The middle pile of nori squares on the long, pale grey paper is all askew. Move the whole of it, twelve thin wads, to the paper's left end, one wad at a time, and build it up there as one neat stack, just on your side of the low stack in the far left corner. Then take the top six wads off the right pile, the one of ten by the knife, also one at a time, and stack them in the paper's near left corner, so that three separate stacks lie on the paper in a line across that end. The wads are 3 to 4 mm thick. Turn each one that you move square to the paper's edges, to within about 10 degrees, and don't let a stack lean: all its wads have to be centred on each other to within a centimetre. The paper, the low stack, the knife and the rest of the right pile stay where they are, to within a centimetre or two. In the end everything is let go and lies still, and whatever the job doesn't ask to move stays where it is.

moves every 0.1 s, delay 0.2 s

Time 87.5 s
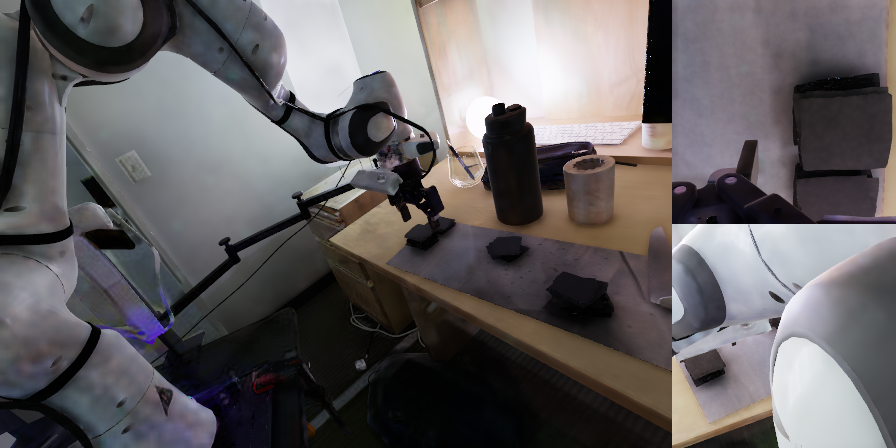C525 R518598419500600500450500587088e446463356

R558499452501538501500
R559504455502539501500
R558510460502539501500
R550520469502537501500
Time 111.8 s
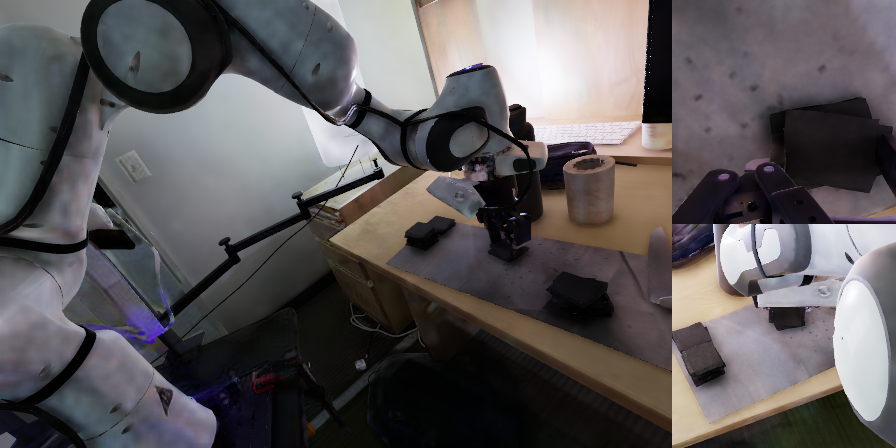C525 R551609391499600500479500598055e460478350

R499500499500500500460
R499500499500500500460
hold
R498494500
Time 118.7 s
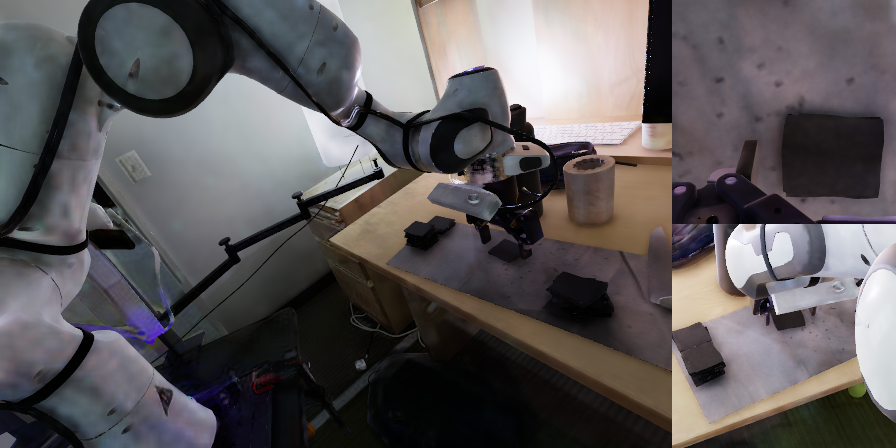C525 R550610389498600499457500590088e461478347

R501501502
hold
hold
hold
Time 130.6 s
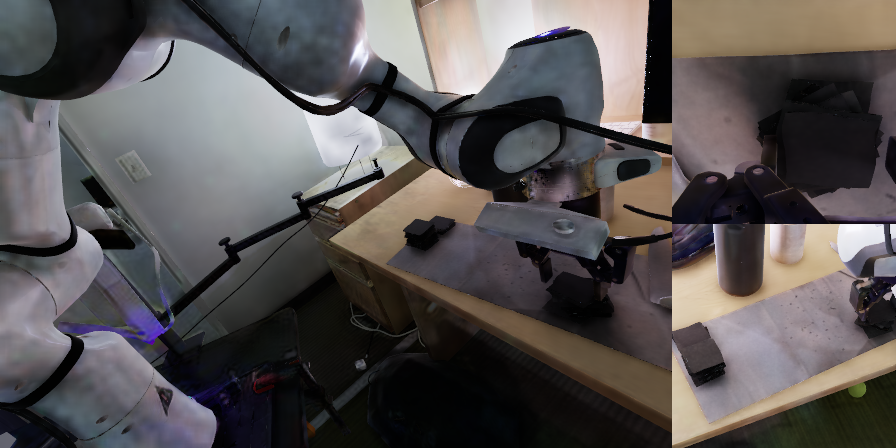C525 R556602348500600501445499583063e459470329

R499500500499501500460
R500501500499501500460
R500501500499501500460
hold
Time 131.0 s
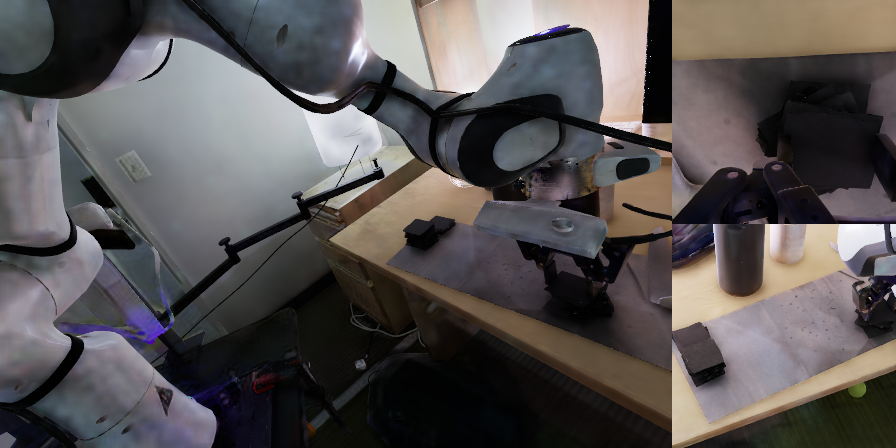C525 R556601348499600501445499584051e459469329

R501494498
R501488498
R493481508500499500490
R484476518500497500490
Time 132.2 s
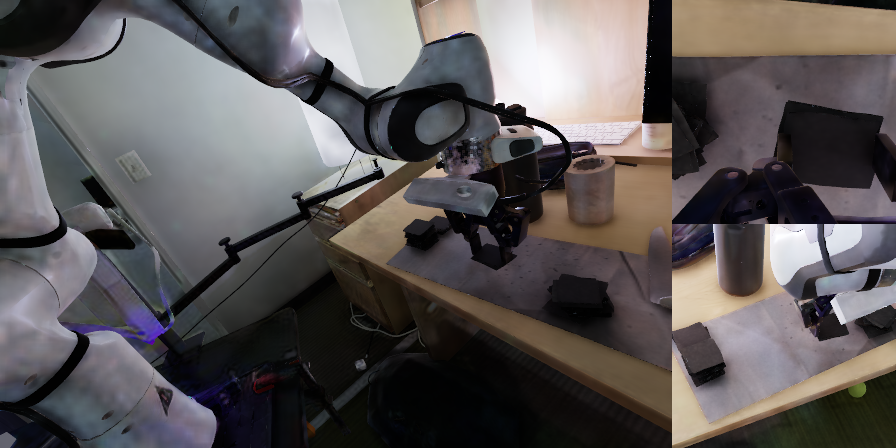C525 R535594373497600500441498581051e449458337

R447497560501495497490
R448497561501496497490
R452502558501496497490
R456508556501495497490
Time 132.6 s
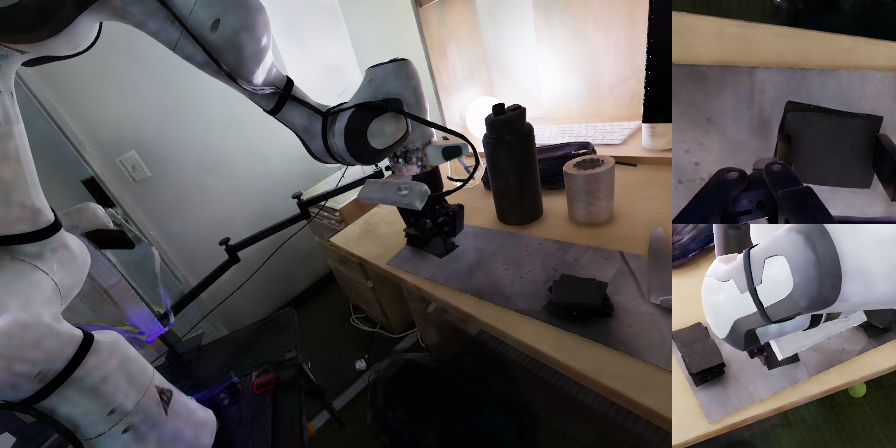C525 R517595393497600499437498578051e442454344

R467520543501495497490
R478529533502496497490
R491534520502497498490
R501536512502497498490
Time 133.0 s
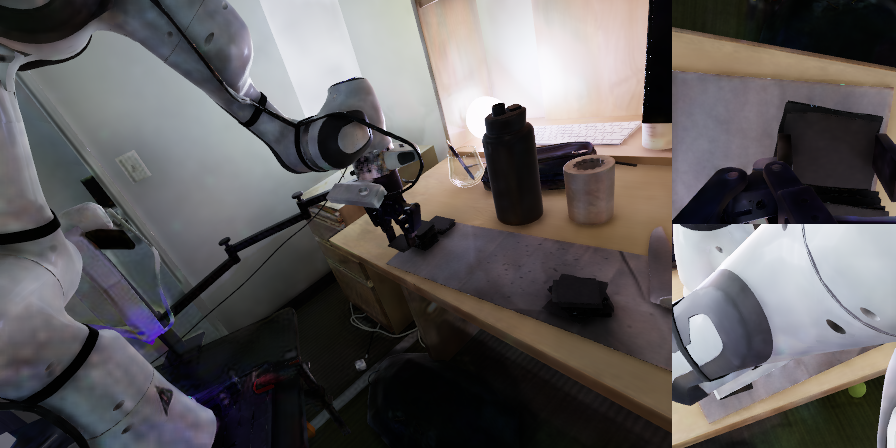C525 R502597409498600498434500575051e439454350

R508531507502498498490
R511525506502499498490
R511517508
R511512510502499498490
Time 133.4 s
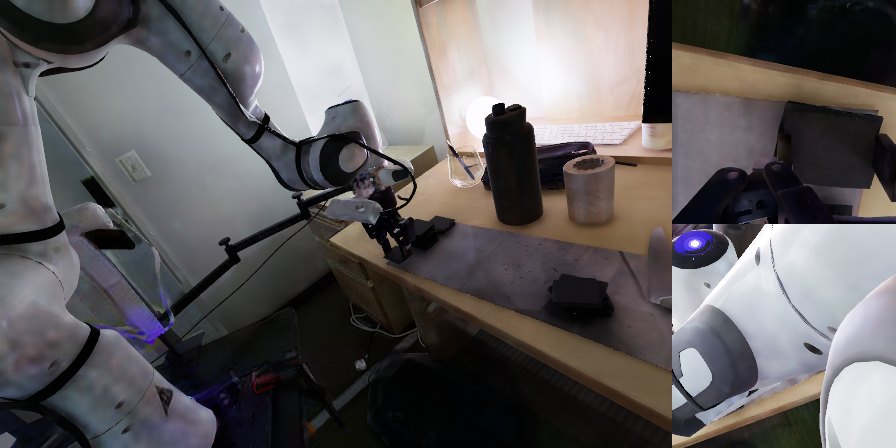C525 R498605410498600498432500573051e441457353

R511508511502499498490
R511506511502499498490
R511505510502499498490
R511505510502499498490
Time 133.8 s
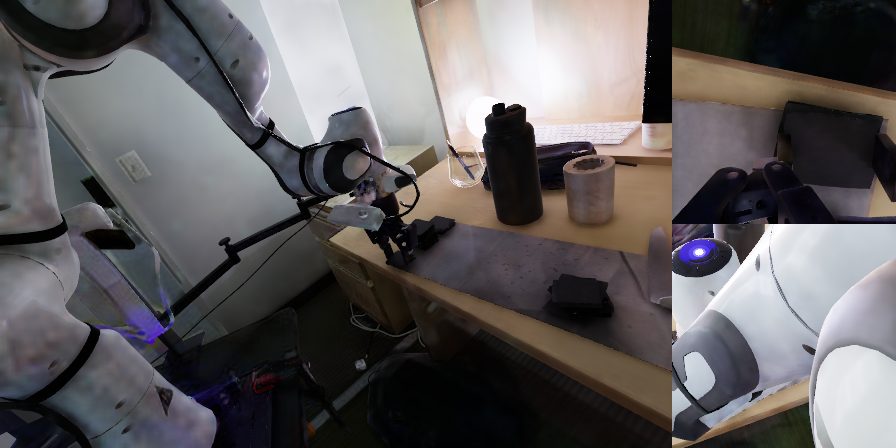C525 R499608410497600498432499573051e443458354

R510505510502499498490
R509505508
R506505506
R503503503
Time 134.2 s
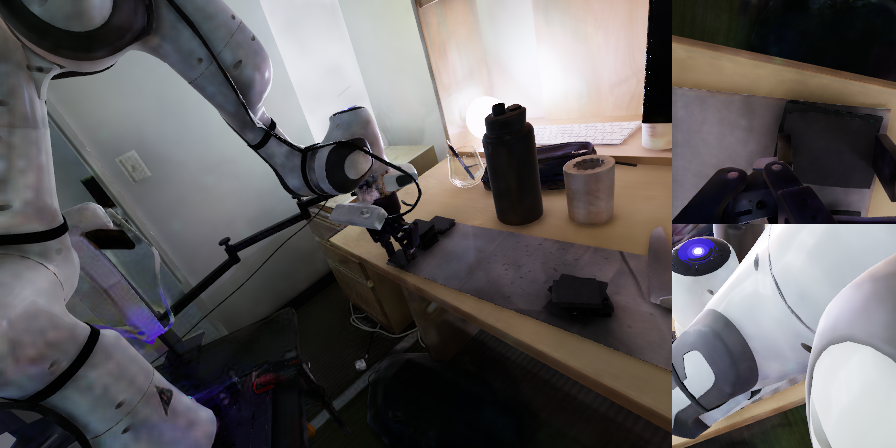C525 R500608412499600500432500573051e443459354

hold
hold
R499498499
R499498499
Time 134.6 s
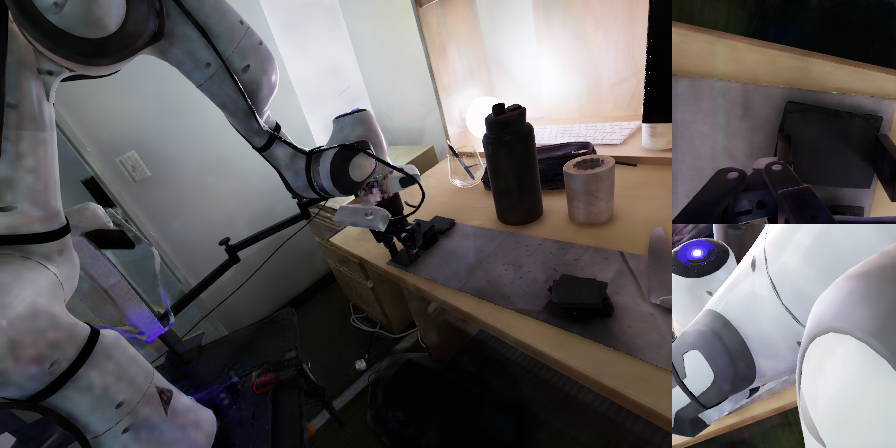C525 R501609413499600500431499573051e445461355

R499498499
R499498499
R499498499
R499498499
R499498499
R499498499
R499498499
R499498499
R499498499
R498499499
R498499498
R498500498
R498500498
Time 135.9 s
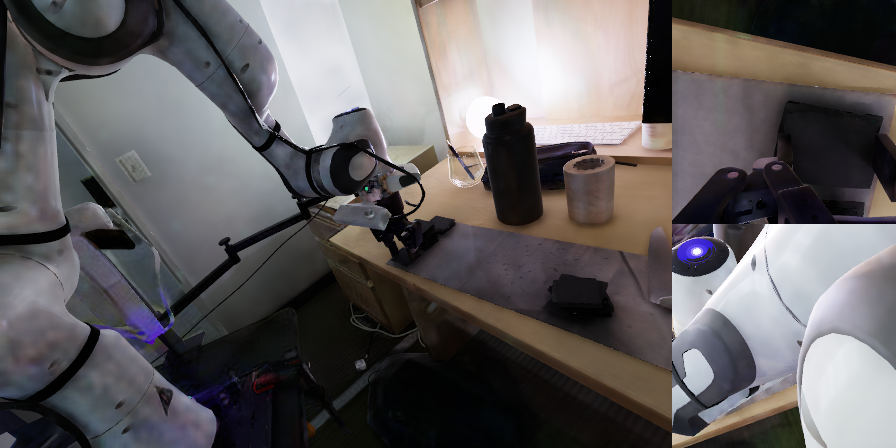C525 R502609413500600500431499573051e444461354

R498500499
hold
hold
hold
hold
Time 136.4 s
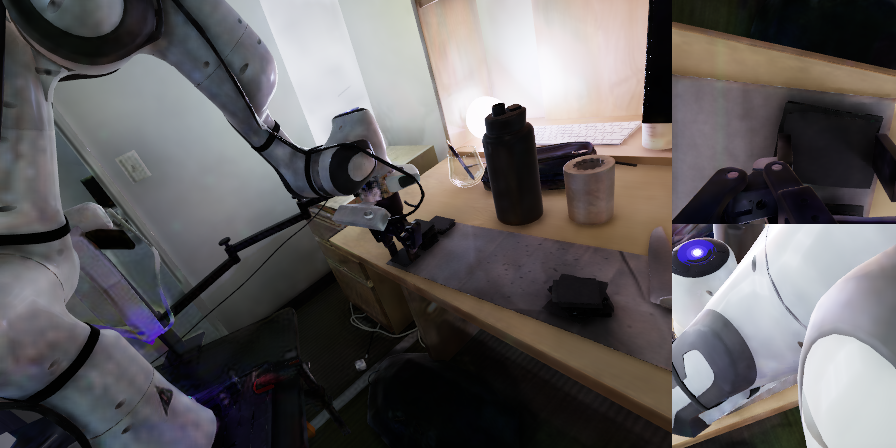C525 R501609413499600500431499573051e444460354

R500500500500500500537
R500500500500500500537
R500500500500500500537
R500500500500500500530
R500500500500500500522
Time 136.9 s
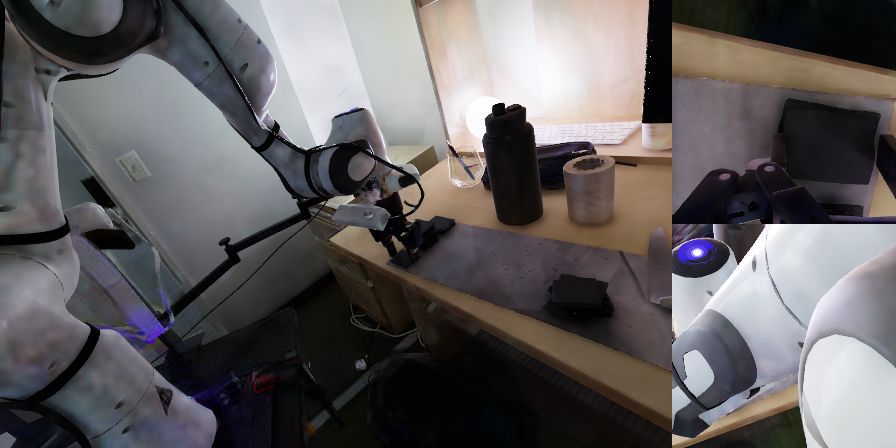C525 R501609413499600500431499573062e444460354

R500500500500500500513
R500494500500500500505
R500487500
R502474497500498500500
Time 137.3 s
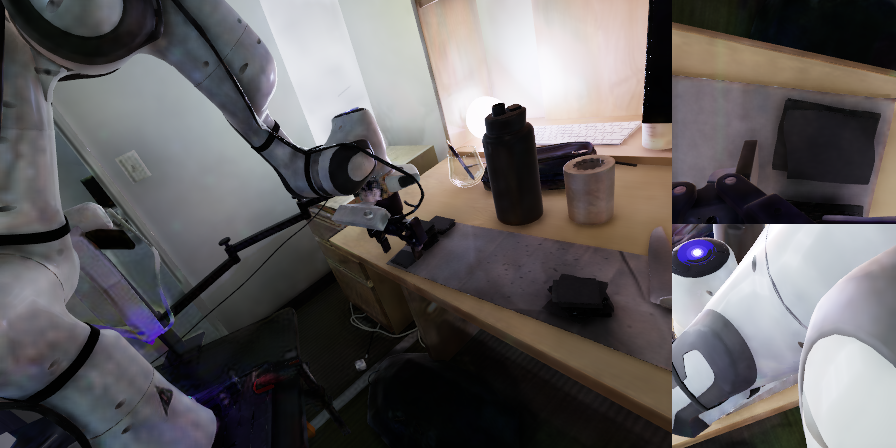C525 R501609413499600500431499573088e444460354

R504462493500496500500
R516459476499494501500
R527460461499492501500
R540472445500491502500
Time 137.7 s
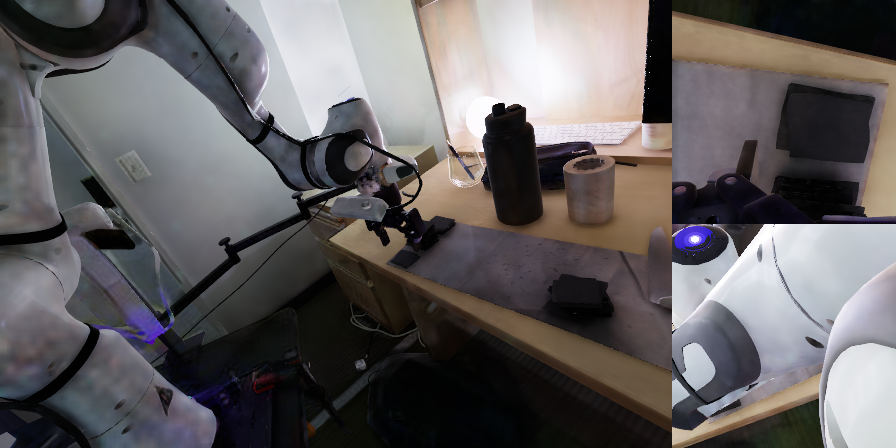C525 R503603412501600500431500572088e442457352

R547485437501490502500
R550496434501490503500
R551501436501490503500
R554503439502489503500
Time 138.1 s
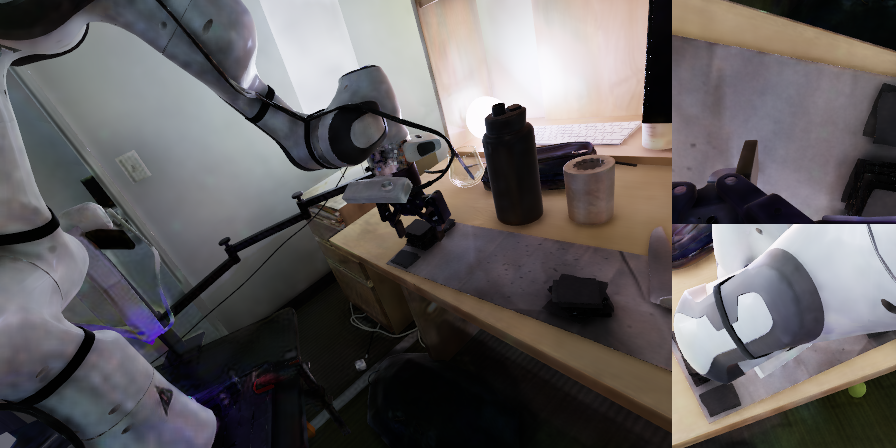C525 R515593396502600499426502567088e440453343

R557504443502489503500
R560506444502489503500
R562508444502490503500
R560510447503490503500
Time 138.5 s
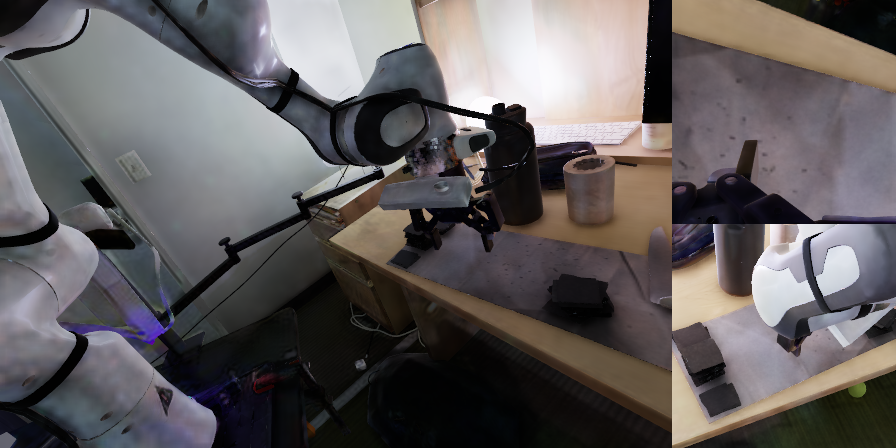C525 R530592374502600498421503561088e444454335

R559512450503490503500
R552517458503490502500
R547521466503490502500
R535526479503491502500
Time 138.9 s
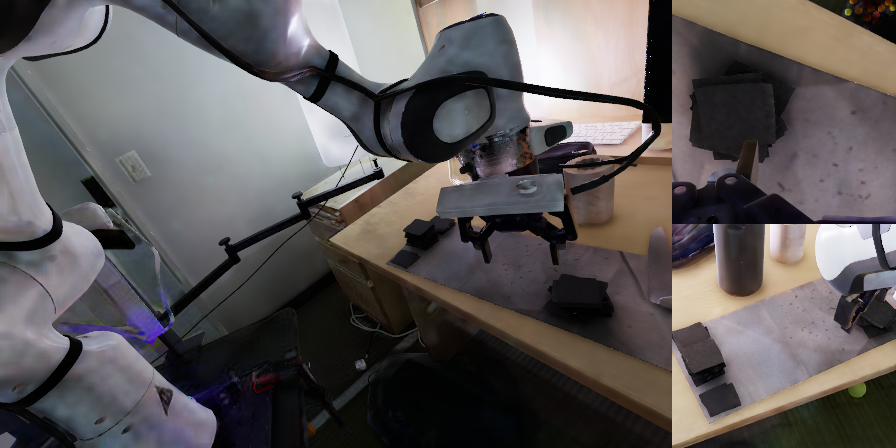C525 R547592352501600498416502554088e451460328

R527529489502492502500
R518528497502494502500
R513525502502495502500
R510520503501496501500
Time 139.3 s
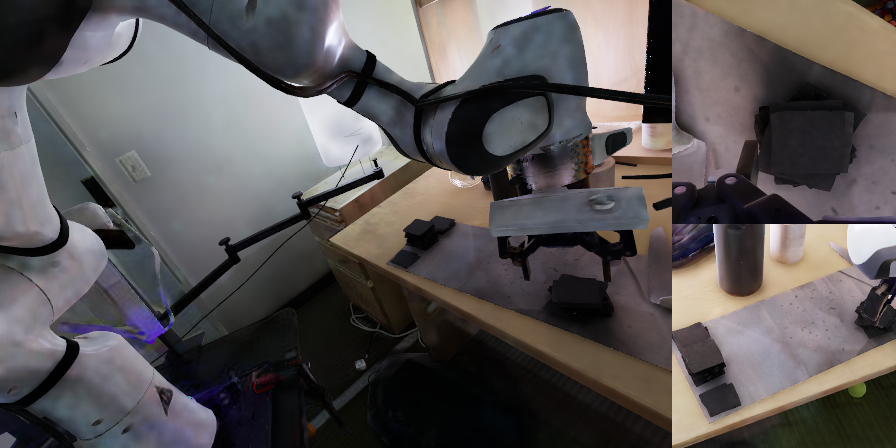C525 R553596346501600499414501550088e456465324

R510515502501496501500
R510511502501496500500
R510509502501496500500
R509508502501497500500
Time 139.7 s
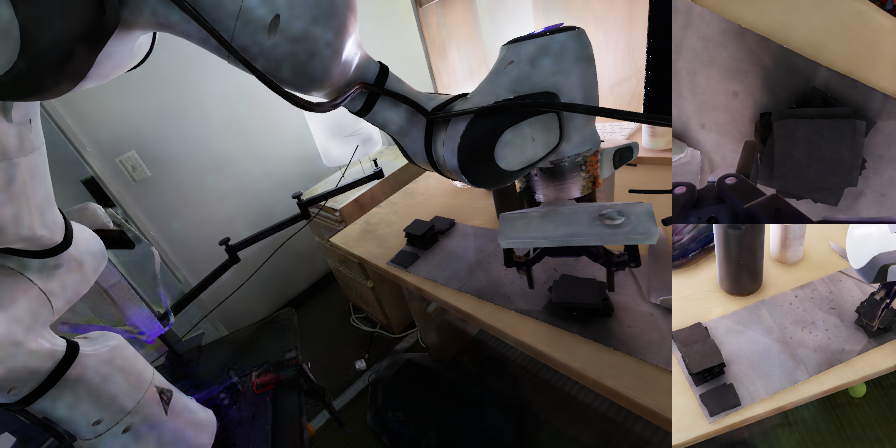C525 R554600346499600499413500549088e458468324

R508508502501497500500
R508508502501497500500
R507508502
R505507502
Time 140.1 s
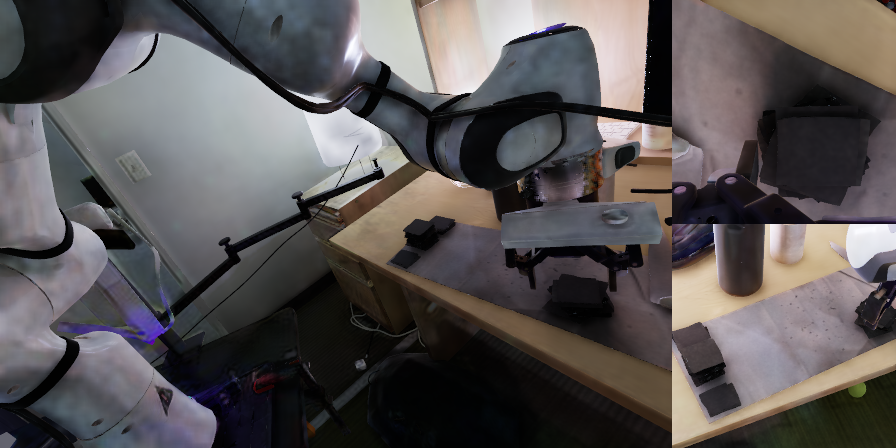C525 R555601346500600499412500548088e459469324

R503504502
R501501502
R500498501
R499497500
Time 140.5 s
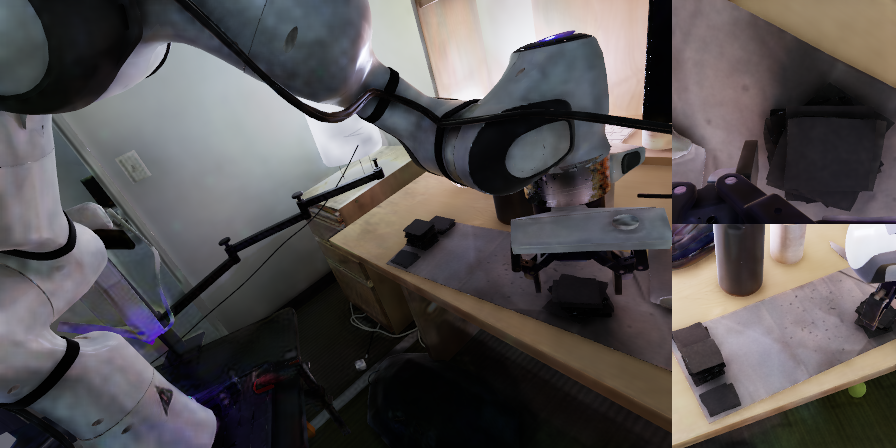C525 R556603346500600500411500546088e460471324

R499497500
R498498499
R498498499
R498498499
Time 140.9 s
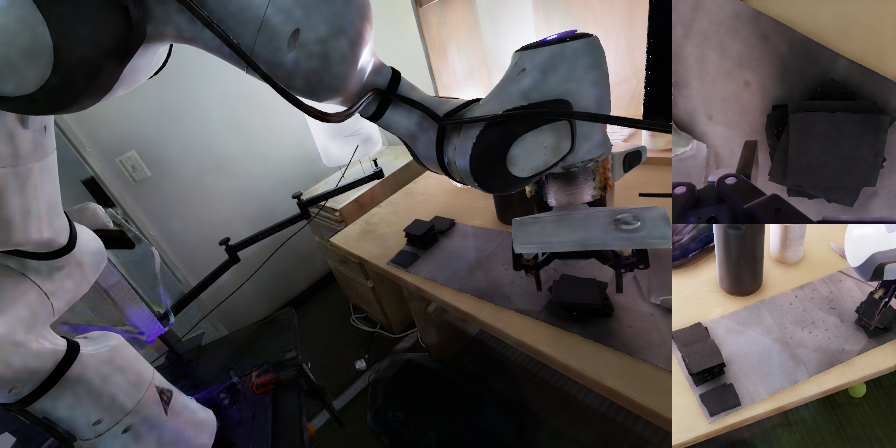C525 R557603346500600500412500547088e461471325

R497498499
R497498500
R497498500
R497498500
R497499500
R497499500
R497500500
R497500499
R498500499
hold
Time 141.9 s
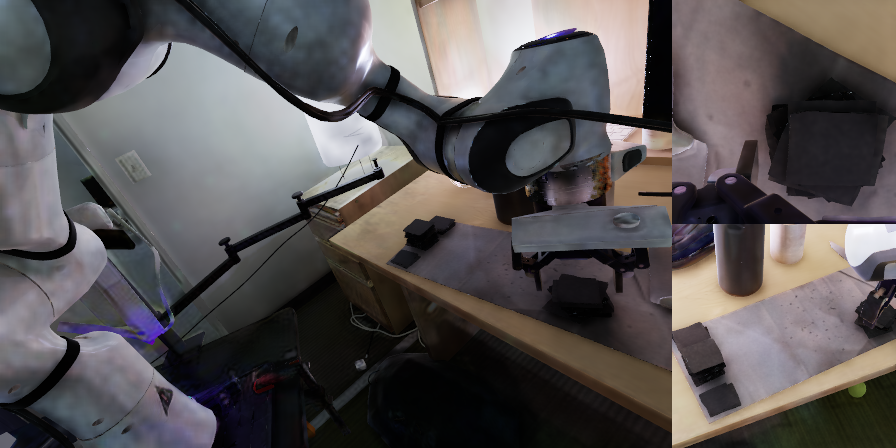C525 R557603346500600500412500547088e460471325

hold
hold
hold
R500500500500500500460
R500500500500501500460
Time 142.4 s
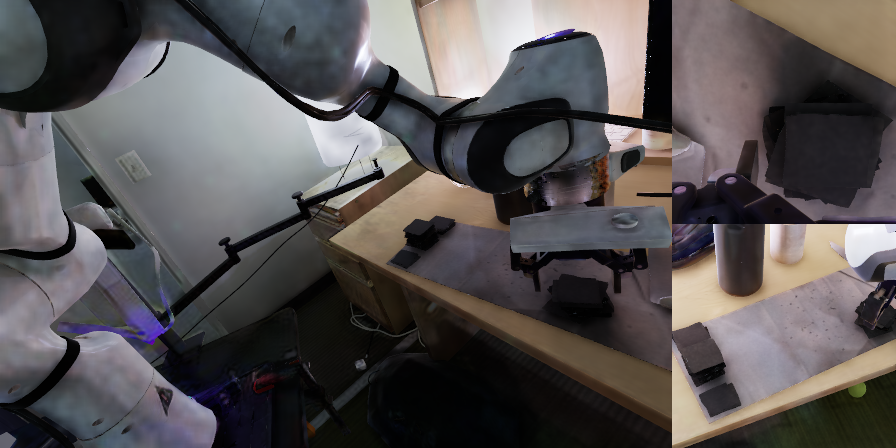C525 R556602346500600500412500547088e460470325

R500500500500501500460
R500500500500501500460
R500500500500501500460
R500500501500501500460
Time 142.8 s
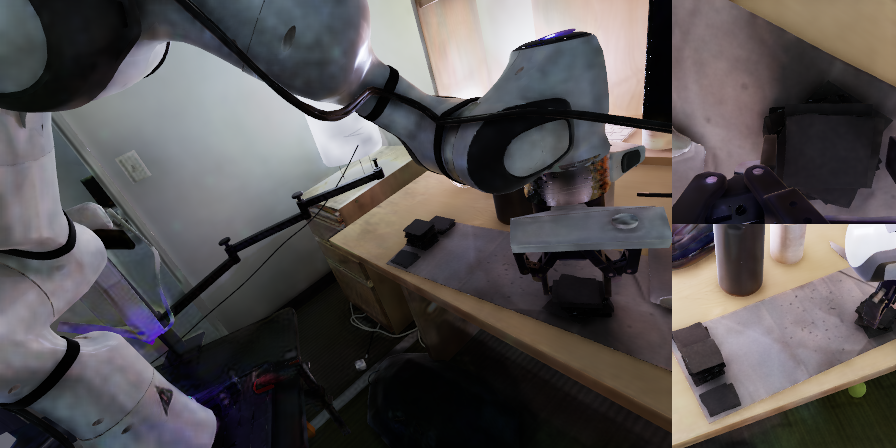C525 R556602346500600500412499547063e460470325

R500501501500501500460
R500502501500501500460
R501501500500501500460
R501501500
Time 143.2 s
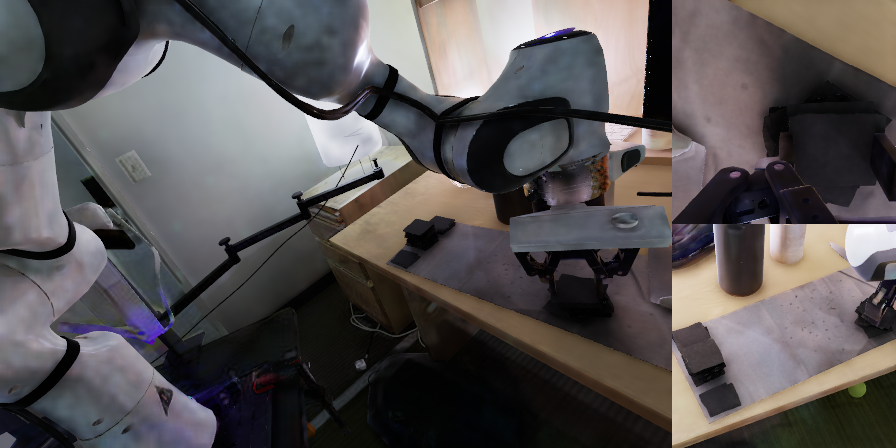C525 R556602346499600500412499547049e460470325

R501495501
R500489501
R493480510500503500490
R485473518500505500490
R471474535500508500490
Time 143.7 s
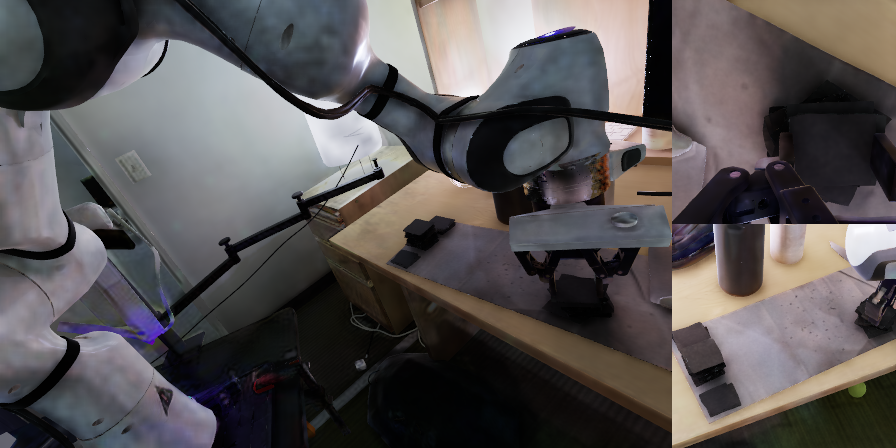C525 R556601346500600500412499548049e459469325

R459478547500509501490
R447486558500510501490
R442491563500510500490
R441495564500510499490
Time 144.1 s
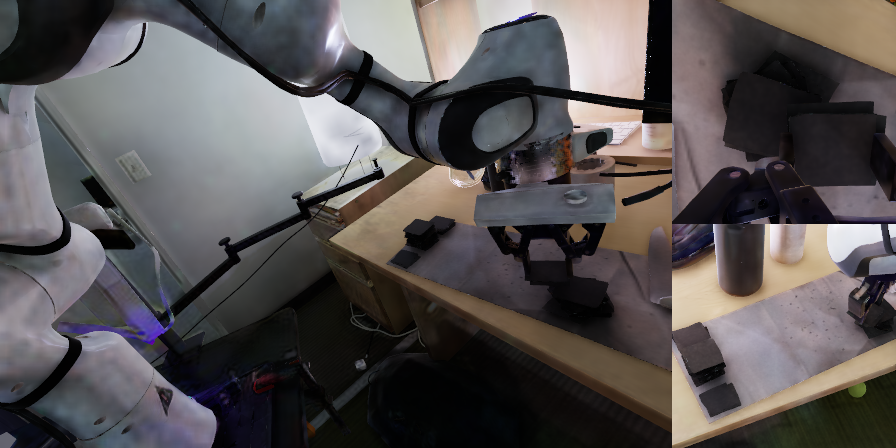C525 R549596356499600500416499554049e455464328

R441496564500511498490
R443496563500511497490
R444495562500511497490
R445495562501511497490
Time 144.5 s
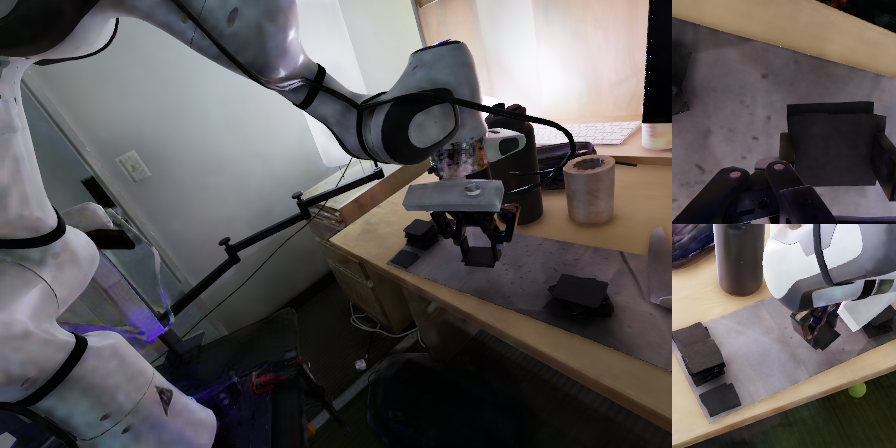C525 R532595376497600500422498563049e448458336

R446495563501511497490
R450500560501511497490
R453504557501510498490
R464515545501510498490
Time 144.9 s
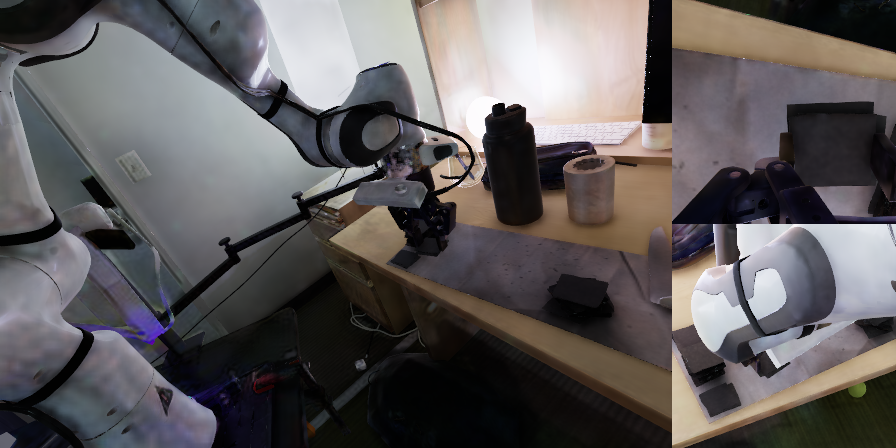C525 R514595396497600499430499571049e442454344

R474524535501509498490
R489529521501508497490
R500532511501506497490
R506529505501504497490
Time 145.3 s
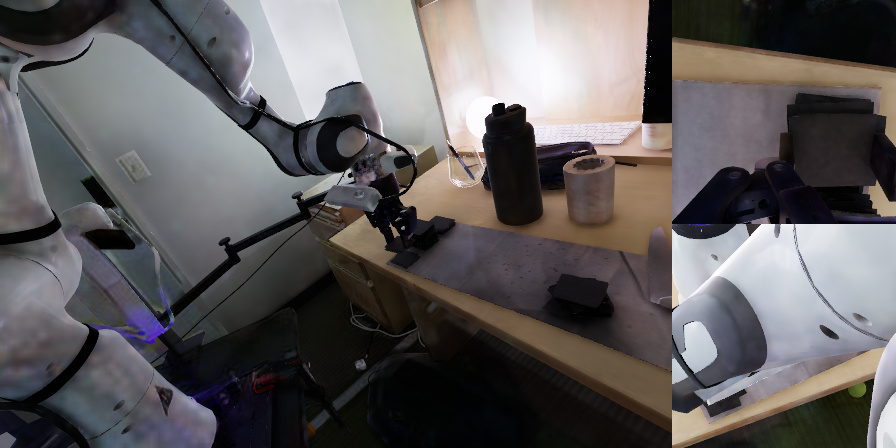C525 R501598410497600500438499578049e439454350

R509524504
R509517505
R509511507
R509507508
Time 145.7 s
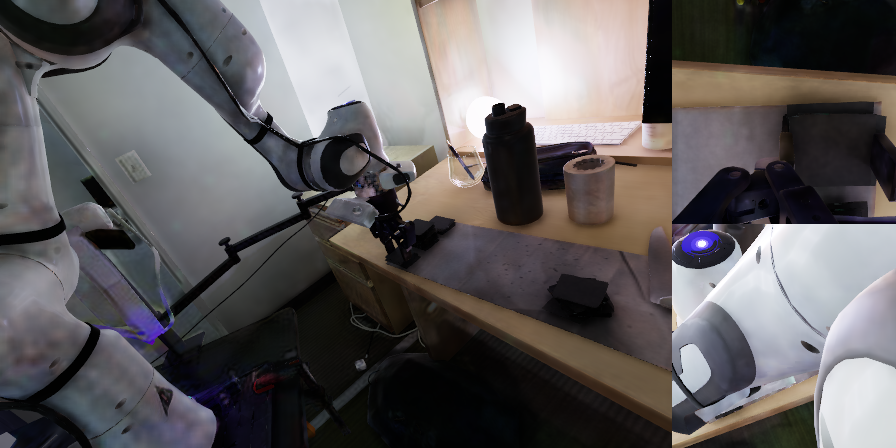C525 R499606410497600500442499582049e441457353

R509505508500498498490
R509504508500498498490
R509504508
R508504507
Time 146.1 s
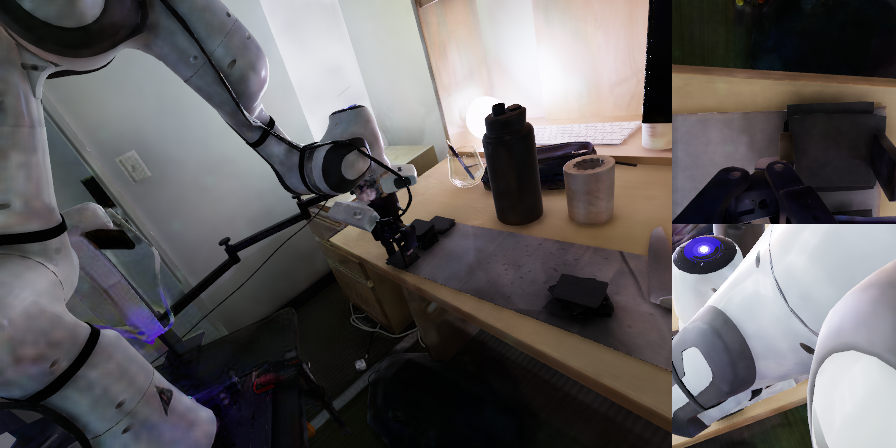C525 R499607410498600500442499582049e442458354

R506504505
R503503503
R502501501
hold
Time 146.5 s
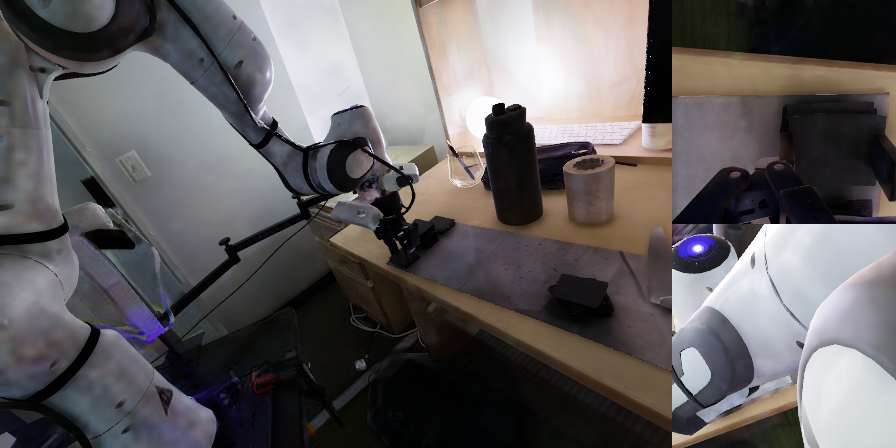C525 R501608412499600500441500581049e443459354

hold
R499498499
R499498499
R499498499
R499498499
R499498499
R499498499
R499498499
R499498499
R499498499
R499499499
R498499499
R498499499
R498500498
R498500498
R498500498
hold
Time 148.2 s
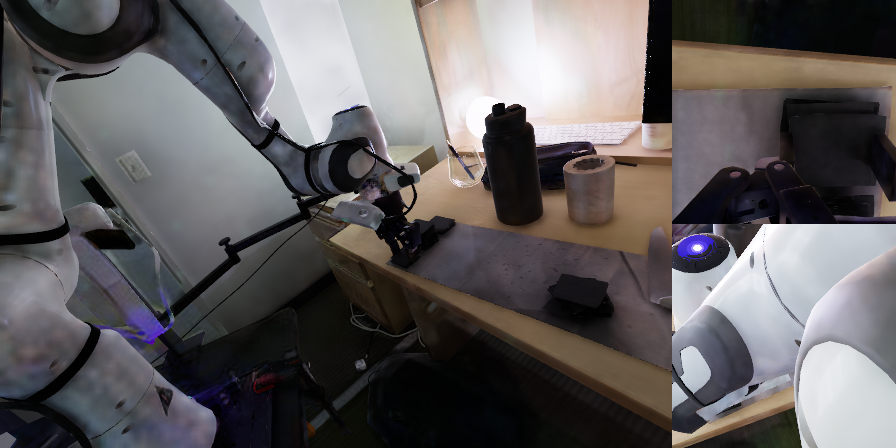C525 R502608412499600500441500581049e444460355

hold
hold
hold
hold
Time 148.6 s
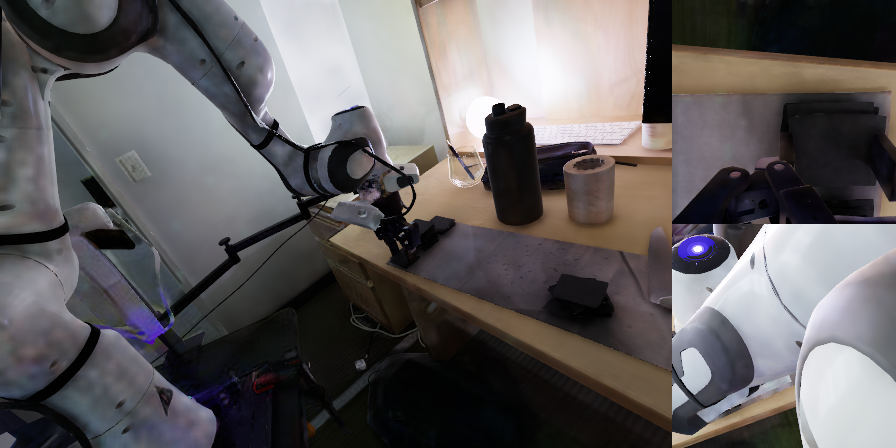C525 R501608412499600500441500581049e443460354

R500500500501500500539
R500500500501500500539
R500500500501500500539
R501500500500500500532
R501500500500500500524
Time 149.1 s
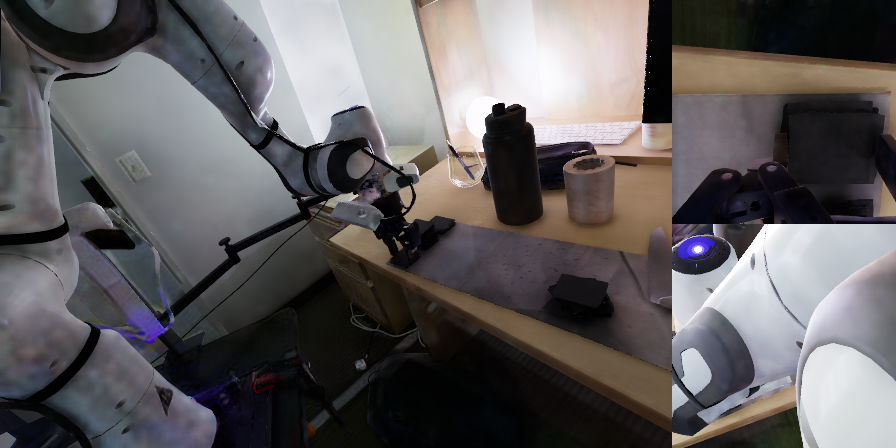C525 R501608412499600500441500581060e443460354

R501500501500500500515
R501494501500500500507
R501487501
R504474497
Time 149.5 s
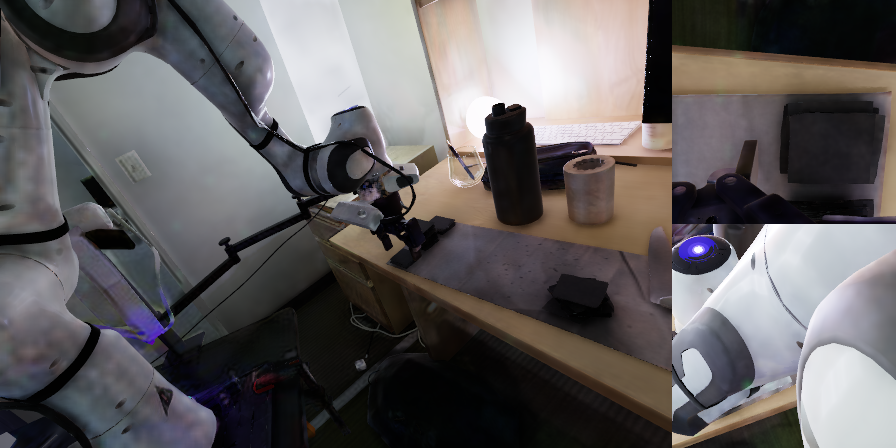C525 R501608412499600500441500581088e443459354

R505463492
R516461476500498501500
R525464461499497502500
R537475446499496503500
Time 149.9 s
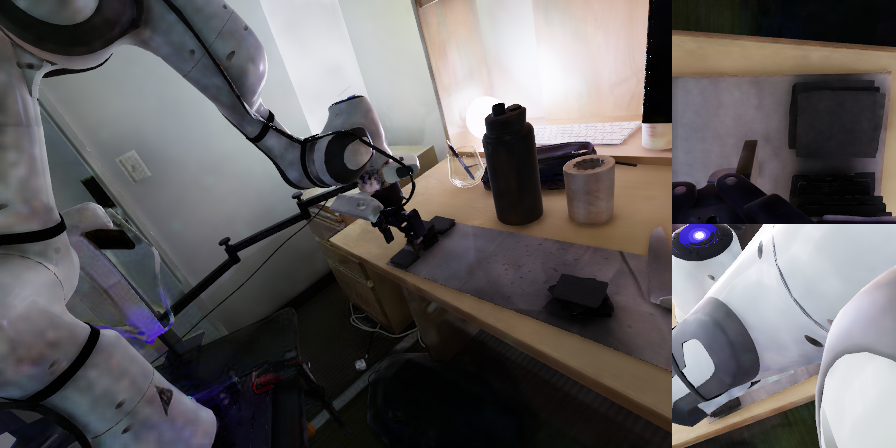C525 R504602411502600501442500581088e441457352

R545487438499496503500
R549496436500496503500
R552501437500496503500
R555503440500496503500
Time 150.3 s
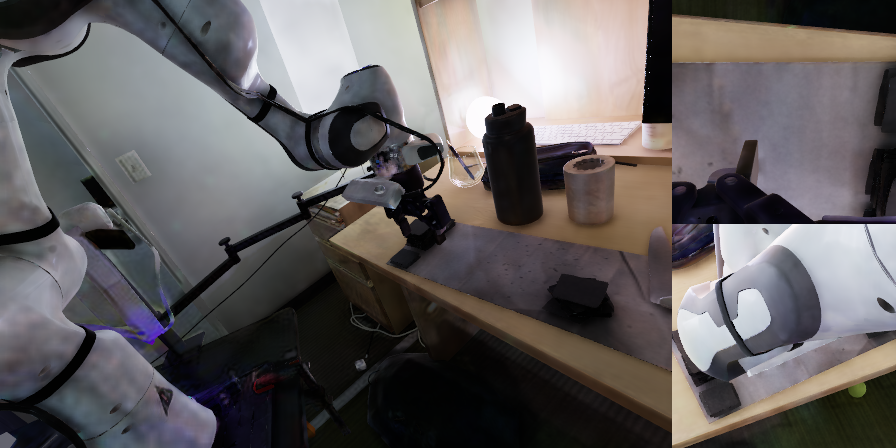C525 R516593395502600500441501581088e440453344

R557504443501495503500
R559506445501495504500
R561508445501495504500
R560510448501496504500
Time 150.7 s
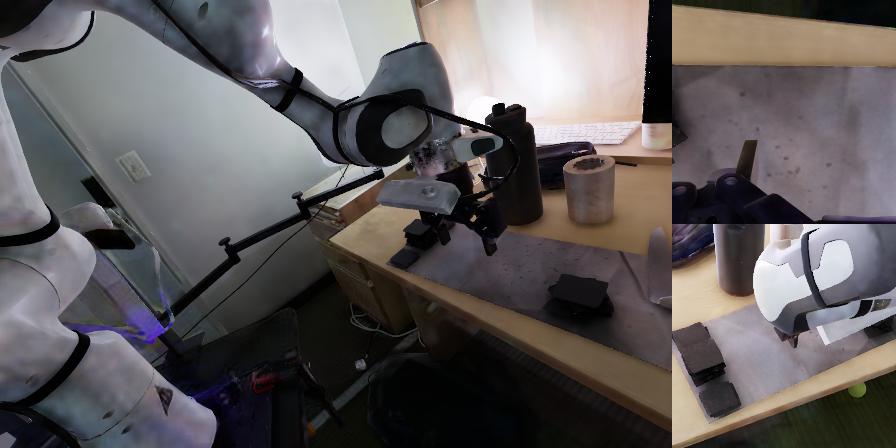C525 R532592373503600499440502580088e444454336

R558513452501496503500
R550519461501496503500
R544524468502495503500
R532529482502496503500
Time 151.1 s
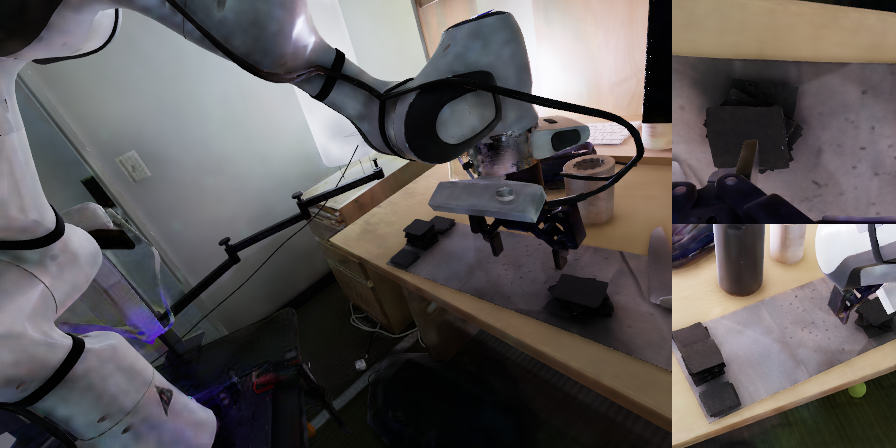C525 R548592354502600499438502579088e451460330

R523532492502496503500
R514529500501497503500
R510525505501497503500
R508518506501497502500
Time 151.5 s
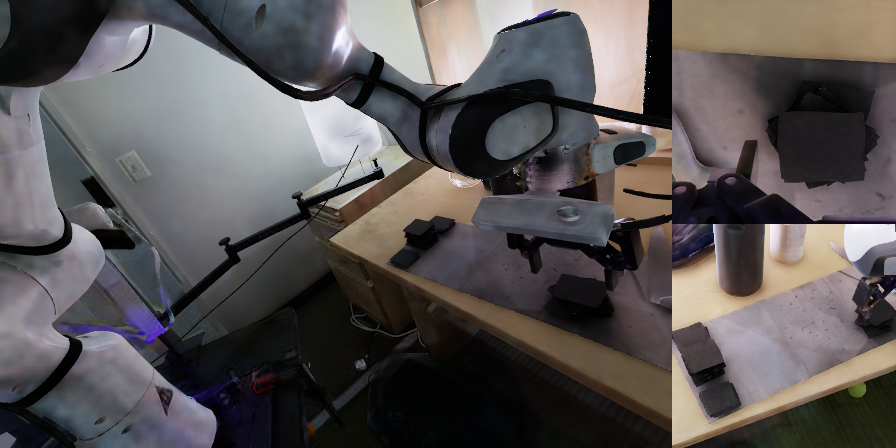C525 R556598346502600499437502578088e457466327

R508514505501497502500
R507510505501497501500
R506508505501497501500
R506508505501497501500
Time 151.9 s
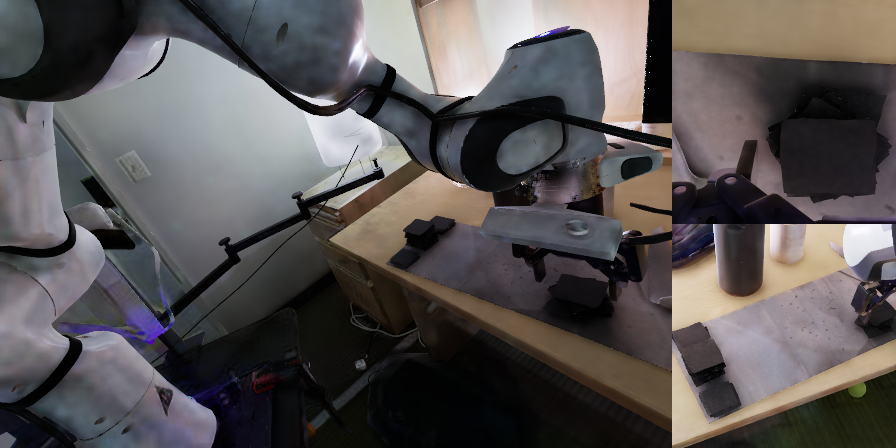C525 R556602346501600500437501578088e459469327

R506507505501497501500
R506507505501497501500
R505507505
R503506504
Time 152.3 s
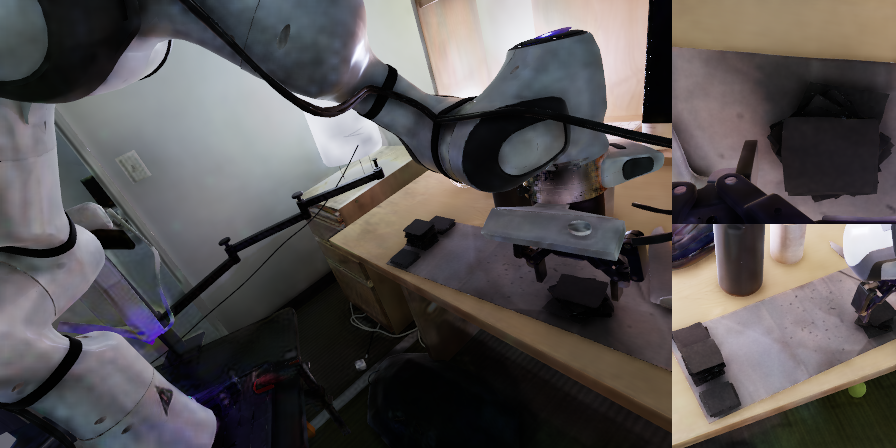C525 R557602346501600500436501577088e460470327

R501503503
hold
R499498500
R498498499
